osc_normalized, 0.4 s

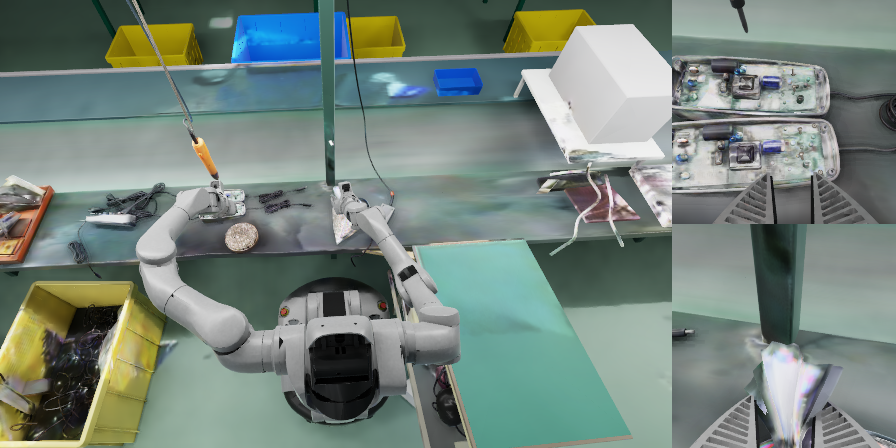R 743 -44 7, 73 16 -67, 21 -98 0, 43. L 681 417 30, 47 5 -88, 11 -99 0, 29. Camera -179 12 1275, 53 -2 -85, -5 -100 0

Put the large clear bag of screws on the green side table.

[-0.096, -0.036, 0.219, 0.053, -0.249, 0.004, 1.00, 0.000, 0.000, 0.000, 0.000, 0.000, 0.000, 0.50]
